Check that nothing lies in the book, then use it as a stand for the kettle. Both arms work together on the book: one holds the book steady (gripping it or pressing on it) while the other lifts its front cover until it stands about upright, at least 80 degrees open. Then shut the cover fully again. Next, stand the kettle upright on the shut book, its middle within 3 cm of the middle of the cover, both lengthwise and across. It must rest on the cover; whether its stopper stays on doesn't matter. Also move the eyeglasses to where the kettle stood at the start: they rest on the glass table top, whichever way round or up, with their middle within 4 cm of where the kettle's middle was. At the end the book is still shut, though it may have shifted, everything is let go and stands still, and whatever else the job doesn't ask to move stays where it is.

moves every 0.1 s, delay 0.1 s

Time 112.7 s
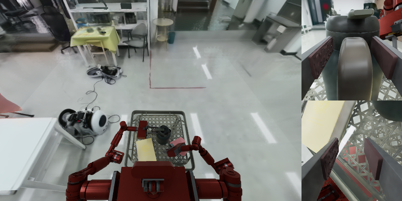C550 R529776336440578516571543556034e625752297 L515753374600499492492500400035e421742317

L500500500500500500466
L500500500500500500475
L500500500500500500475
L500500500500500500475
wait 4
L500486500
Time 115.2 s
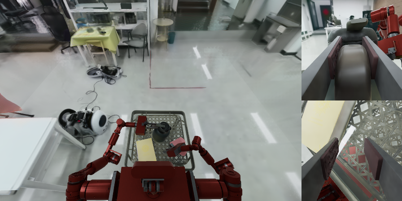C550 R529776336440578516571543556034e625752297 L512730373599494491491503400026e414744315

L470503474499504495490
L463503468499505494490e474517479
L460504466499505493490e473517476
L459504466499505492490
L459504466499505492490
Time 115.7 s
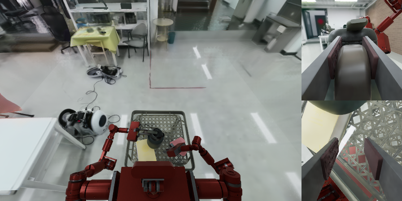C550 R529776336440578516571543556034e625752297 L493732356597481482483503402026e404752305

L460504466500505493490
L468508473500504494490
L476511479499503495490
L487513489
L497516497
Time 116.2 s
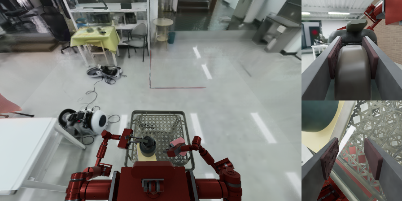C550 R529776336440578516571543556034e625752297 L478736343593472476477504403026e398756296

L500513500
L500511500
L500508499e505501499
L500504499e505501498
L501503500
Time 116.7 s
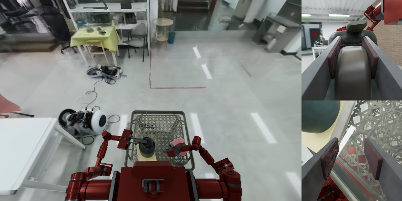C550 R529776336440578516571543556034e625752297 L477738344592470477477505403026e399756296

L501504500
L501503499
L500503499
L500503499
L501503500
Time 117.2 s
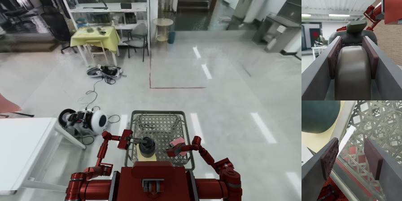C550 R529776336440578516571543556034e624752298 L477738344592470477477505403026e399756296

R497500512504496498500 L501503500501500501525
R494499523508492496500 L500503499501500501525
R491497534512489494500 L500502499500500501517
R488497542515486493500
R485496545516485492500 L486504504
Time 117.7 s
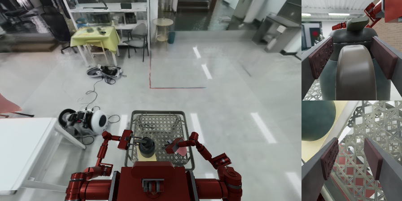C550 R526776350443580520563526573034e620748307 L478739344593471477477506403050e398756296

R485497545516485492500 L472507507
R482497543516485492500 L465507509
R479498543516485492500 L463505510
R474499542516485492500e471489519 L463502509
R473499541516485492500e467491515 L463500509
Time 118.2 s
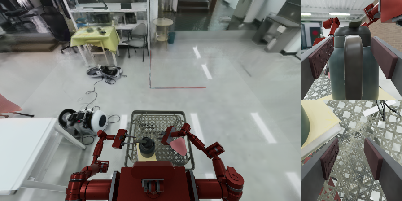C550 R515775374449581529539492592034e609739322 L460742348593471477477505403050e391753300

R469499538516485493500 L480500506
R469500538516485493500 L496500502e502500501
R474500531513488493500
R479499525510491495500e472495503
R489500513505495498500e482502498
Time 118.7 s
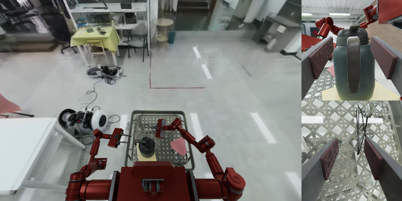C550 R501775392451579538512463592034e596733328 L455742349593471477478505403050e388750302

R497500502
hold
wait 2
R500511506
R501522512
R497526513500500499500
